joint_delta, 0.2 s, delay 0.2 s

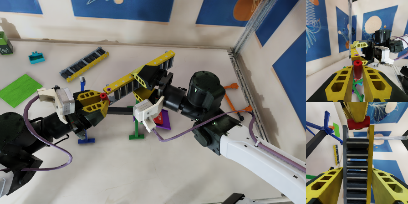R joints 30 74 46 24 -28 -90, 327 -32 278, 54 84 -9, 7 6 100, 54. L joints -31 70 25 59 31 -9, 268 47 279, 46 -86 19, -88 -46 5, 16. Camera -1 -2 699, 53 -14 -84, -8 -99 12

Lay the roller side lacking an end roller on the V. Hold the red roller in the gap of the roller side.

R500500500499500500488 L499472525381505514485
